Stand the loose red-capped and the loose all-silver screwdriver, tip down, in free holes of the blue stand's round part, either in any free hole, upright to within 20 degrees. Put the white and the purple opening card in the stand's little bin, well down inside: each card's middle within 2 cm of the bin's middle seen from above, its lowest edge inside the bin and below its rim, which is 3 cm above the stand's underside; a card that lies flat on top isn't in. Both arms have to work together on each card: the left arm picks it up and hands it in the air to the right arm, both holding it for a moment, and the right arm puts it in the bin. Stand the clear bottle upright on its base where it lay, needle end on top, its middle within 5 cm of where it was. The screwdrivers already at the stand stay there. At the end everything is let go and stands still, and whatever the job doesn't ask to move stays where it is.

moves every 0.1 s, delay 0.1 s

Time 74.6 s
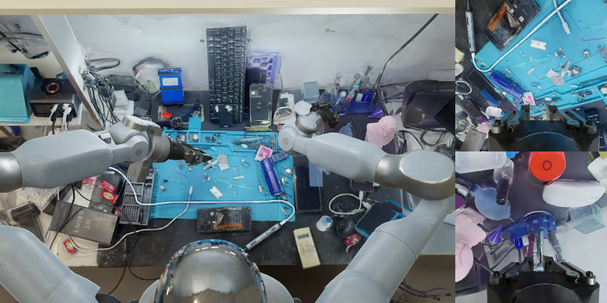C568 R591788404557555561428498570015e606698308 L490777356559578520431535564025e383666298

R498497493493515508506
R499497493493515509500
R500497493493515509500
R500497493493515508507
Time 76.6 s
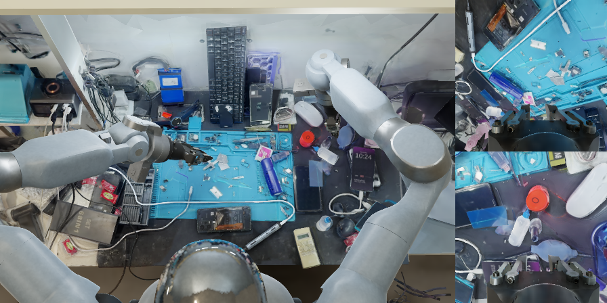C568 R588792380531594487525505597034e596683315 L490777356559578520431535564025e383666298

R503503486515512496508e445413505
R513500487512511495505e455435502
R517500484512513494500e466451497
R514500486511511495500e478468496
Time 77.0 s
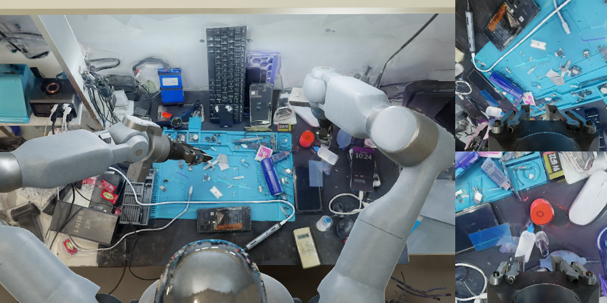C568 R585795377529596497536492593041e585663316 L490777356559578520431535564025e383666298

R503503486507506497500
R499503491505503498500
R498503492505503499500
R499503493505504499500e492492499
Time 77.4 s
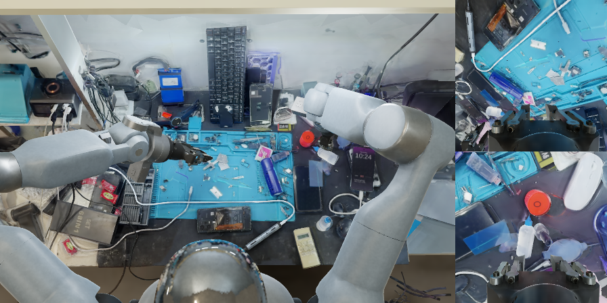C568 R586796373533594505545480587041e580655315 L490777356559578520431535564025e383666298

R498504491505504499500e490492500
R499503493506504498500
R499502494503502499500
R499501496e489495501
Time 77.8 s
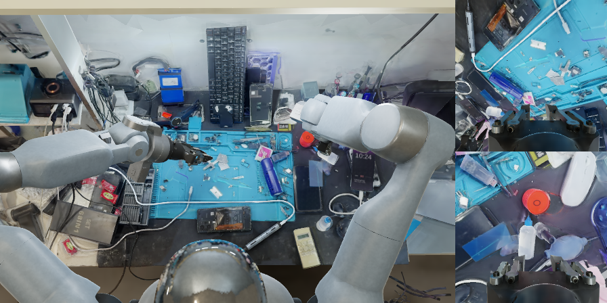C568 R586798371535593511550472582041e578653314 L490777356559578520431535564025e383666298

Re488495502
hold
hold
hold
